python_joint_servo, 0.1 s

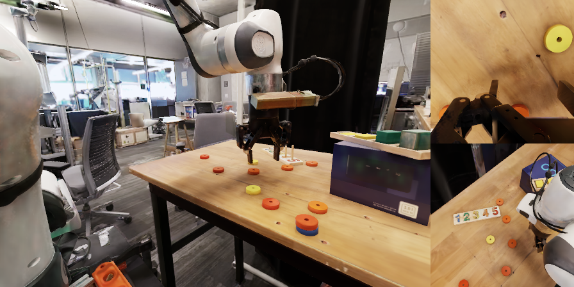R joints 14 2 -11 -136 1 141 -58, 507 25 66, 3 0 -100, -87 50 -3, 66. Camera 62 -304 232, 63 75 -21, 76 -65 -3
arm.servo_j([0.240, 0.037, -0.191, -2.381, 0.012, 2.456, -1.008])
arm.gripper.move(0.066)

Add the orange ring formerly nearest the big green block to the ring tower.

arm.servo_j([0.281, 0.155, -0.151, -2.237, 0.043, 2.398, -0.929])
